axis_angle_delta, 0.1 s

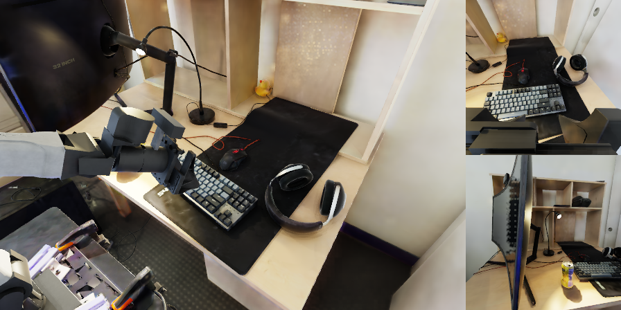R 385 -116 170, 80 -24 -55, -29 -96 0, 74. Camera 84 -471 621, 62 44 -65, 56 -83 -2

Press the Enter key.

position: -0.6 -0.1 0.7; rotation: -0.13 -0.92 -0.38 1.3; gripper: 7.4
